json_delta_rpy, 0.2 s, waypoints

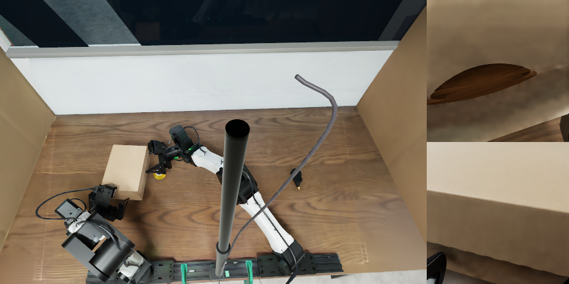R 407 265 98, -18 94 -28, 98 19 1, 88. L 263 374 87, 78 -29 -56, -37 -93 -4, 89. Camera -119 28 1008, 56 -4 -83, -5 -100 1

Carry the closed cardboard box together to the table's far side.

{"right": {"position": {"x": -39.9, "y": 21.2, "z": -35.1}, "rotation": {"roll": 1.5, "pitch": 1.6, "yaw": 4.2}, "grip": 0.94}, "left": {"position": {"x": -3.3, "y": -18.0, "z": -20.8}, "rotation": {"roll": -5.3, "pitch": -1.5, "yaw": -2.4}, "grip": 0.95}}
